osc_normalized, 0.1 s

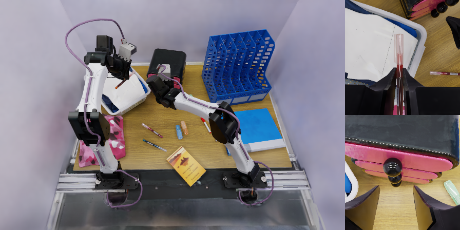R 462 80 155, 91 -2 -42, -1 -100 2, 53. L 446 256 255, 54 -35 -77, -55 -83 -1, 9. Camera -170 42 962, 49 0 -87, -1 -100 0

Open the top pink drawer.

[0.054, 0.017, 0.004, -0.003, -0.005, 0.008, -0.23, -0.002, 0.002, -0.004, 0.000, 0.000, 0.000, 0.95]
